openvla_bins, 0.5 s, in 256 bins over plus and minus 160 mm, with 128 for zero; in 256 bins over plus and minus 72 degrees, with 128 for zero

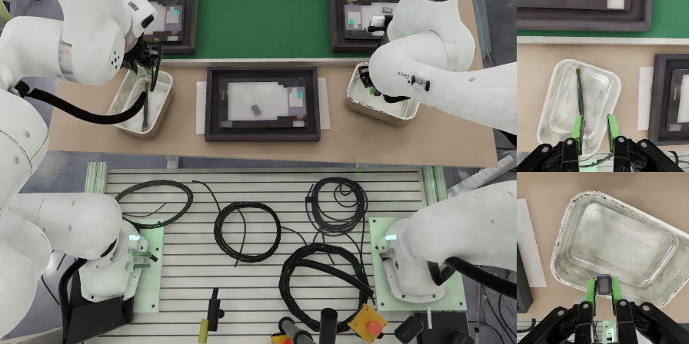R 303 -212 991, 0 31 95, 100 -6 2, 15. L -277 -246 935, 0 14 99, 100 -1 0, 27. Camera 973, 0 -31 -95

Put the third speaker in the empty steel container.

158 135 173 128 128 128 1 128 128 128 128 128 128 84
